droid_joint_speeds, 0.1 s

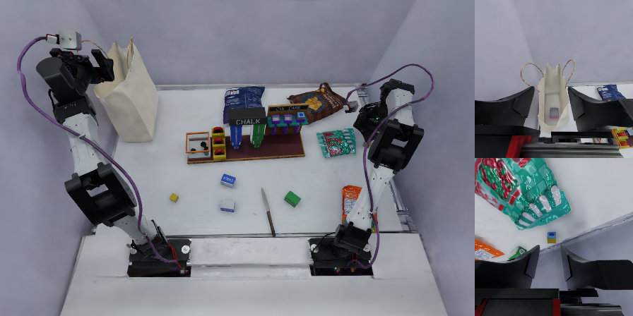R joints -23 139 127 -77 -9 -83, 434 -493 67, 7 14 -99, 87 -50 -1, 46. L joints 28 93 89 5 30 0, 488 466 405, 100 -4 0, -4 -100 0, 74. Camera -171 40 954, 49 0 -87, -1 -100 0

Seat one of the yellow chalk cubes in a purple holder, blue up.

[0.00, -0.05, -0.09, 0.09, -0.01, 0.02, 0.42, 0.00, 0.00, 0.00, 0.00, 0.00, 0.00, 0.08]
